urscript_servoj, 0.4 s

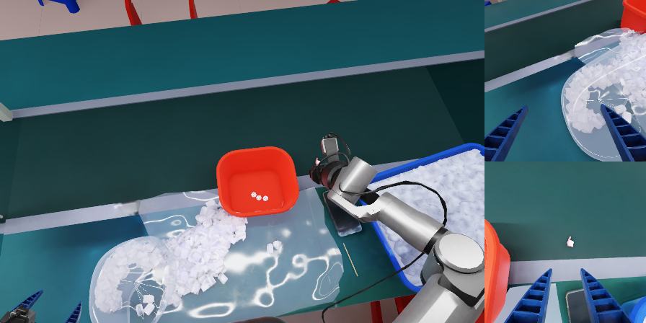R joints -60 -73 66 -89 124 -48 137, 536 -369 129, 56 -10 -82, -4 -100 9, 38. L joints 31 25 56 -124 -88 -77 -35, 251 418 207, 76 -31 -57, -40 -92 -4, 102. Camera 142 -36 1115, 42 -7 -90, -16 -99 0
servoj([-1.0461, -1.2741, 1.1546, -1.5562, 2.1698, -0.8440, 2.3864]) # right
rq_move(160) # right
servoj([0.5367, 0.4319, 0.9759, -2.1634, -1.5324, -1.3410, -0.6045]) # left
rq_move(0) # left

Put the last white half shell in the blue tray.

servoj([-1.0116, -1.3360, 1.1067, -1.6698, 2.1400, -0.8901, 2.3278]) # right
rq_move(156) # right
